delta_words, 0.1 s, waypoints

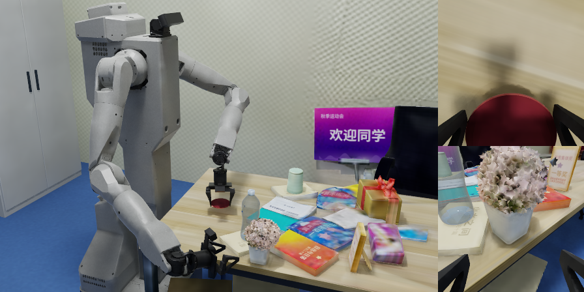R 36 871 1279, 85 14 50, 51 -1 -86, 89. L 7 894 1698, 1 98 -22, -100 1 1, 82. Camera 948, 0 34 94, 100 0 0

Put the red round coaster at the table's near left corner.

R near 1 tipaway 0 open 1 L right 2 down 1 away 61 tipaway 0 close 5
